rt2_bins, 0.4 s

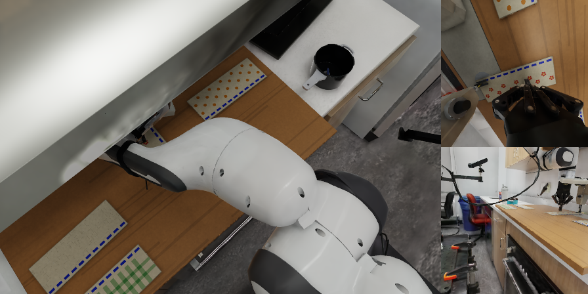R 744 39 77, -2 0 -100, -93 36 1, 0. Camera 325 141 907, 28 -26 -93, -68 -73 0

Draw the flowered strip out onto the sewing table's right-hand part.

0 127 128 104 128 128 128 255
